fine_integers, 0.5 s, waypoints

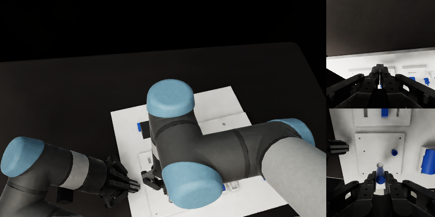R 394 -34 86, -15 -3 -99, 24 -97 -1, 15. L 417 61 33, 5 -67 -74, 100 7 0, 1. Camera 153 -10 755, 57 -1 -82, -2 -100 0
39383,-3433,8603,31019,3767,-2438,1510,41710,6135,3320,17208,18422,-6634,141

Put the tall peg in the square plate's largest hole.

39256,-3440,7239,31016,3768,-2457,33,41708,6133,3323,17191,18425,-6632,37
